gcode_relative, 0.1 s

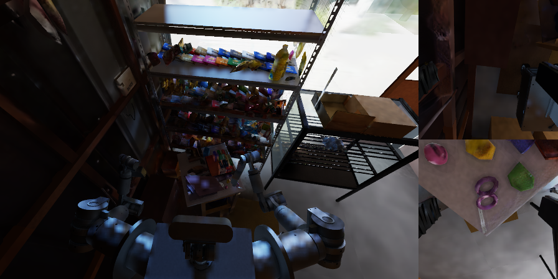R 470 -208 78, 1 0 -100, 90 -44 1, 96. L 419 535 117, 3 1 -100, -1 -100 -1, 96. Camera -101 -24 1290, 62 3 -79, 5 -100 0

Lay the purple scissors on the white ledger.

T1 G91 G1 X-0.8 Y-0.5 Z-1.2 A-0.1 B0.2 C0.0 S96.0
